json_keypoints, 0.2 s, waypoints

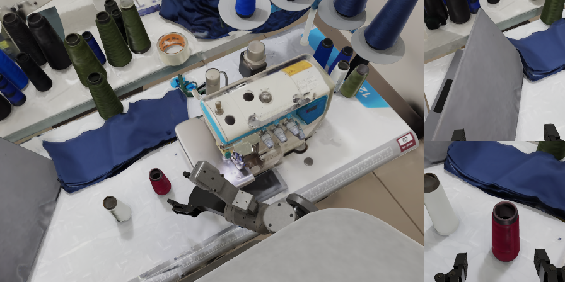R 346 15 140, 71 52 -47, 59 -81 0, 64. L 354 438 310, 73 -31 -61, -38 -93 2, 72. Camera 123 49 882, 36 -18 -91, -45 -89 0
{"right": {"points": [260.3, -47.8, 196.3, 321.3, 48.3, 140.0, 370.5, -19.2, 139.9]}, "left": {"points": [266.4, 474.7, 383.3, 336.9, 395.0, 311.2, 371.6, 480.7, 309.6]}}

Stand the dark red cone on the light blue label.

{"right": {"points": [271.7, -43.2, 195.0, 332.1, 53.1, 138.1, 381.6, -14.6, 138.0]}}
